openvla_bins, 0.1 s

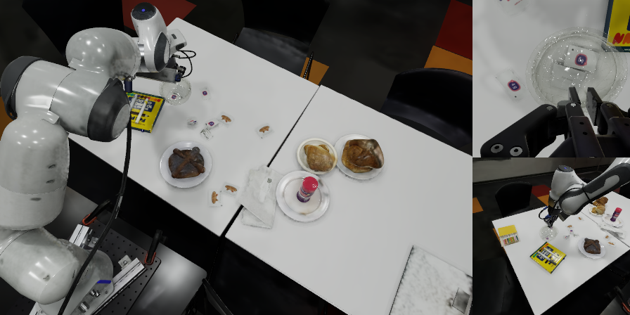R -239 -293 1213, 4 32 95, -96 -24 12, 16. Camera 1072, 1 -45 -89

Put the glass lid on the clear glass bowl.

128 128 128 128 128 128 1
